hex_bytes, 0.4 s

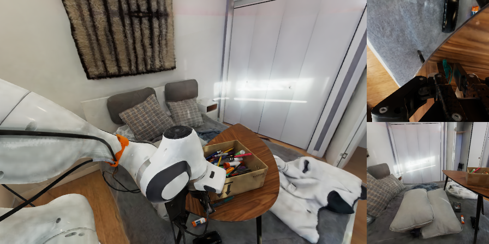R 70 503 325, 25 97 8, -31 0 95, 15. Camera 519, -1 45 89, 100 2 0

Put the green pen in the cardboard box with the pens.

7047E541E80380A7FEFFF
